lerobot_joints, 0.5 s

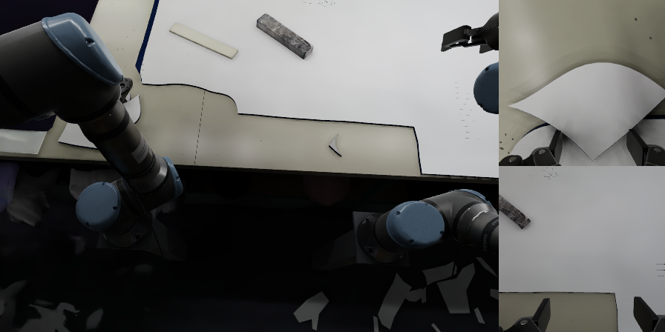R joints -71 -54 -112 -77 81 16, 378 -457 426, 48 0 -87, 0 -100 0, 88. L joints -56 -98 -133 -38 90 138, 413 516 20, 0 0 -100, -97 26 0, 70. Camera -178 25 955, 39 0 -92, 5 -100 2
{"right_j1.pos": -71.3, "right_j2.pos": -53.7, "right_j3.pos": -111.6, "right_j4.pos": -77.0, "right_j5.pos": 81.0, "right_j6.pos": 16.3, "right_grip.pos": 100, "left_j1.pos": -56.0, "left_j2.pos": -98.3, "left_j3.pos": -133.0, "left_j4.pos": -38.3, "left_j5.pos": 90.0, "left_j6.pos": 138.4, "left_grip.pos": 80}

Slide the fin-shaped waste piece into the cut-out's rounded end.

{"right_j1.pos": -71.3, "right_j2.pos": -53.7, "right_j3.pos": -111.6, "right_j4.pos": -77.0, "right_j5.pos": 81.0, "right_j6.pos": 16.3, "right_grip.pos": 100, "left_j1.pos": -59.6, "left_j2.pos": -96.7, "left_j3.pos": -135.2, "left_j4.pos": -37.8, "left_j5.pos": 90.1, "left_j6.pos": 131.8, "left_grip.pos": 79}
